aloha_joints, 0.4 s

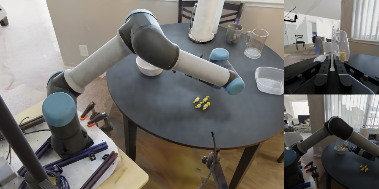R joints -212 -35 66 -30 -40 -181, 615 -9 134, -14 99 1, 99 14 2, 6. Camera -208 -646 916, 49 50 -71, 71 -70 0
[-3.706, -0.611, 1.148, -0.528, -0.705, -3.164, 0.07]

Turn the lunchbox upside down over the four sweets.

[-3.729, -0.657, 1.246, -0.589, -0.729, -3.612, 0.00]
